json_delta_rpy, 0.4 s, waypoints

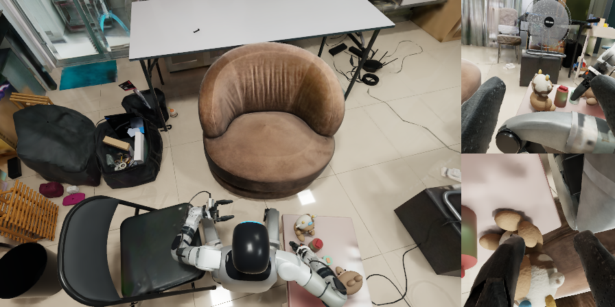R 137 -252 404, 50 10 -86, 32 90 29, 39. L 248 73 564, 11 -98 15, -99 -9 13, 66. Camera -171 46 1637, 56 3 -82, 5 -100 -1

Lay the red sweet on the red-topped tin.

{"right": {"position": {"x": -0.2, "y": 1.9, "z": 0.4}, "rotation": {"roll": 0.1, "pitch": -0.1, "yaw": 0.3}, "grip": 0.54}, "left": {"position": {"x": 0.0, "y": -0.1, "z": 0.0}, "rotation": {"roll": 0.1, "pitch": -0.1, "yaw": 0.0}, "grip": 0.88}}
